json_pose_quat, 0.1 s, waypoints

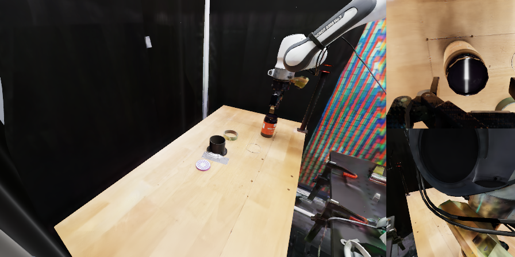R 509 -185 159, -1 2 -100, 1 100 2, 87. Camera 365 680 498, 54 -67 -50, -78 -62 0
{"arm": {"position": [0.509, -0.185, 0.159], "rotation": [0.007, -0.003, -1.000, -0.010], "gripper": 0.087}}

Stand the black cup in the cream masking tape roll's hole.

{"arm": {"position": [0.513, -0.187, 0.140], "rotation": [0.000, -0.005, -1.000, -0.002], "gripper": 0.088}}
